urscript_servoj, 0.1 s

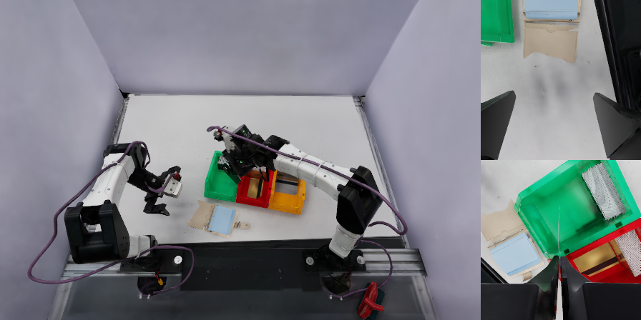R joints 49 100 83 -37 -5 5, 268 34 158, 32 50 -81, 73 -67 -12, 0. L joints 6 78 56 -85 41 115, 171 235 135, -15 -67 -73, -97 23 0, 90. Camera -169 17 957, 52 -1 -86, 0 -100 1
servoj([0.8503, 1.7490, 1.4507, -0.6542, -0.0821, 0.0922]) # right
rq_move(254) # right
servoj([0.0989, 1.3534, 0.9767, -1.4846, 0.7146, 2.0069]) # left
rq_move(4) # left

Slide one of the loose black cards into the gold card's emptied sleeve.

servoj([0.7749, 1.7046, 1.3202, -0.5054, -0.2789, 0.2732]) # right
rq_move(255) # right
servoj([0.0950, 1.3611, 0.9755, -1.4729, 0.7439, 1.9998]) # left
rq_move(5) # left
